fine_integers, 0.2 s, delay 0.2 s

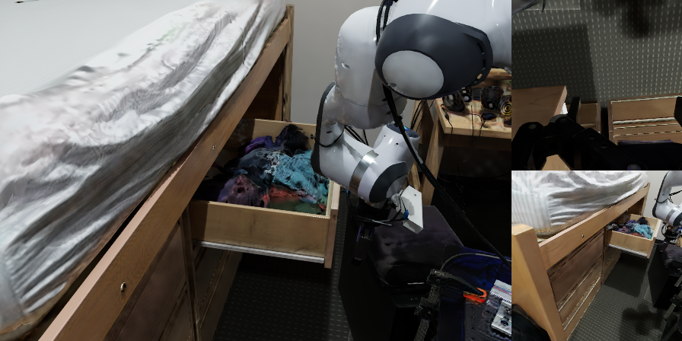R 370 -244 691, 13 -1 -99, -9 100 -2, 87. Camera 276 618 1414, 33 -79 -51, -92 -39 0
36997,-24413,69120,-1385,30103,-218,8743

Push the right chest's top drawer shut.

37701,-31881,68975,-306,30065,-12,8736
